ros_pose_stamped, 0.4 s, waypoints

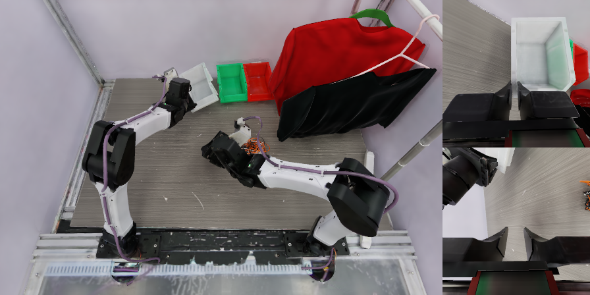R 290 40 127, 77 36 -52, -11 -73 -68, 38. L 524 129 104, 84 2 -54, 25 -91 35, 10. Camera -113 -7 854, 49 1 -87, -1 -100 -1
right_pose: {position: {x: 0.2898, y: 0.0402, z: 0.1267}, orientation: {x: -0.847, y: 0.203, z: -0.383, w: 0.307}}
right_gripper: {position: 0.0377}
left_pose: {position: {x: 0.5243, y: 0.1286, z: 0.1041}, orientation: {x: 0.855, y: 0.196, z: 0.470, w: 0.095}}
left_gripper: {position: 0.0102}

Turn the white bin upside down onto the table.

right_pose: {position: {x: 0.3260, y: 0.0610, z: 0.1948}, orientation: {x: -0.745, y: 0.330, z: -0.417, w: 0.403}}
right_gripper: {position: 0.0371}
left_pose: {position: {x: 0.4994, y: 0.1145, z: 0.1403}, orientation: {x: 0.776, y: 0.305, z: 0.469, w: 0.291}}
left_gripper: {position: 0.0000}
